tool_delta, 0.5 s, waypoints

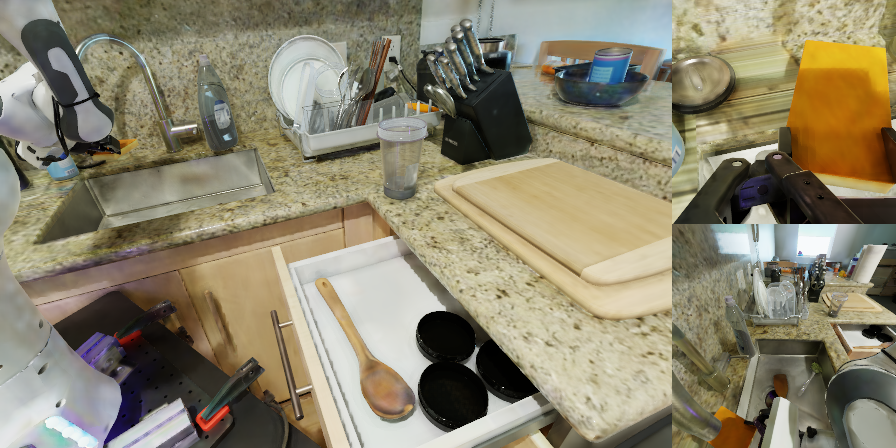R -671 297 898, -9 57 82, 99 0 11, 61. Camera 522, -4 55 84, 100 7 0

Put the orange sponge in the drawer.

R444608383467495536460
